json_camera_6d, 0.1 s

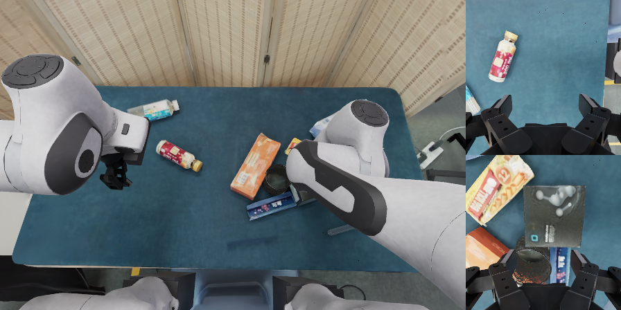R 218 55 754, -9 41 91, 28 89 -37, 68. L -244 24 607, 0 39 92, -8 92 -39, 85. Camera 867, -2 -39 -92
{"right": {"position": [0.218, 0.055, 0.754], "rotation": [0.957, -0.216, 0.196, 0.276, 0.888, -0.368], "gripper": 0.068}, "left": {"position": [-0.244, 0.024, 0.607], "rotation": [0.997, 0.078, -0.030, -0.083, 0.917, -0.391], "gripper": 0.085}}

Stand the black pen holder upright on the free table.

{"right": {"position": [0.184, 0.036, 0.772], "rotation": [0.966, -0.220, 0.139, 0.257, 0.887, -0.383], "gripper": 0.068}, "left": {"position": [-0.244, 0.024, 0.607], "rotation": [0.997, 0.078, -0.030, -0.083, 0.917, -0.391], "gripper": 0.085}}
